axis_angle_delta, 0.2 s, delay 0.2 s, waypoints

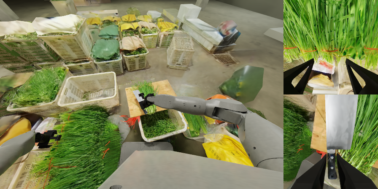R 476 46 471, 16 26 -95, 45 -88 -16, 28. L 205 869 329, -1 17 -98, -100 -7 0, 89. Base. Camera 162 59 1176, 54 -1 -84, 0 -100 1

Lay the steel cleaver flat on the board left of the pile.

right position: 0.1 5.7 -0.2; rotation: -0.52 -0.14 -0.84 2.9; gripper: 0.0
left position: 0.0 -0.1 0.0; rotation: -0.94 -0.34 -0.02 0.1
base: 0.0 0.0 0.0
